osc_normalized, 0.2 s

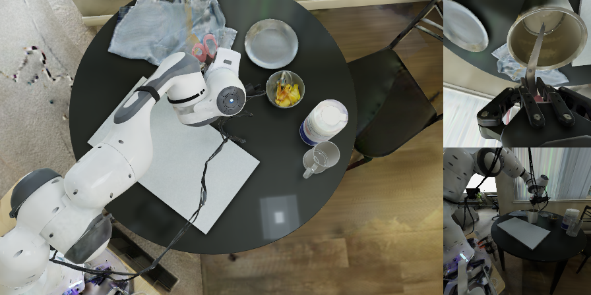R 808 15 225, 37 50 -79, -91 37 -19, 27. Camera 455 -314 1327, 15 12 -98, 63 -78 0

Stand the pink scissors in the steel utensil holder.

[-0.001, -0.002, -0.176, -0.064, 0.033, -0.002, 1.00]
